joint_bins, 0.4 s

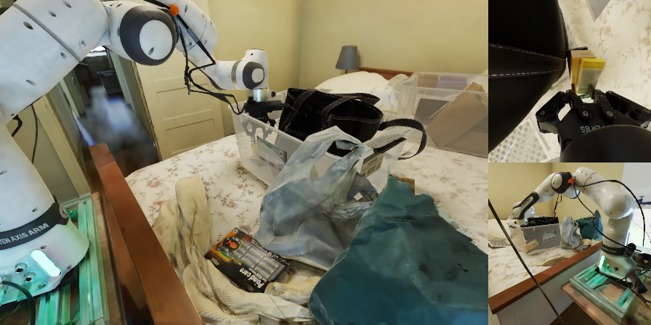R joints 10 58 10 -68 -15 120 -39, 717 197 106, -3 -10 -99, -90 44 -2, 36. Camera 203 -547 534, 44 75 -50, 85 -52 -4

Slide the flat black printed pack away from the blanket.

128 128 128 128 128 128 128 105
